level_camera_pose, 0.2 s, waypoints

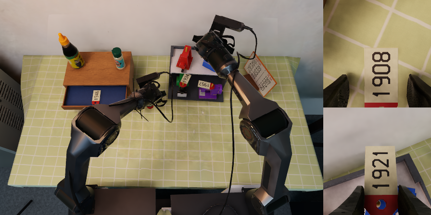R 188 633 534, 28 74 61, 91 0 -42, 29. L -69 845 403, -12 95 30, 93 0 38, 50. Camera 861, -1 91 40, 100 1 0
R547658384528574561591500458029 L483711351488595530593500538050

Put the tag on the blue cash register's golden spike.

R546659384528573562591500459000 L483711351488595530592500538051
